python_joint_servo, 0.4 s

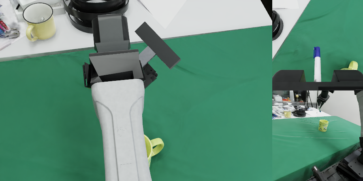R joints -5 122 122 -58 14 53, 511 -53 207, 48 -28 -83, -81 -51 -29, 12. Camera 144 -6 778, 54 -13 -83, -21 -98 1
arm.servo_j([-0.089, 2.134, 2.125, -1.013, 0.244, 0.930])
arm.gripper.move(0.012)

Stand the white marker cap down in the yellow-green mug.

arm.servo_j([-0.183, 1.937, 1.974, -1.343, -0.091, 1.083])
arm.gripper.move(0.000)
